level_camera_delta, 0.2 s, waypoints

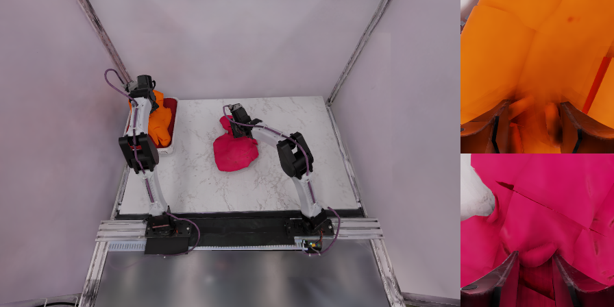R 15 917 650, -23 74 63, 94 1 34, 29. L -435 799 696, -52 73 44, 64 0 77, 38. Camera 972, -2 87 49, 100 3 0

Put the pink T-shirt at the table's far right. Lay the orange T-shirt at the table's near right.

R503506496498500498471 L505508499498502498462
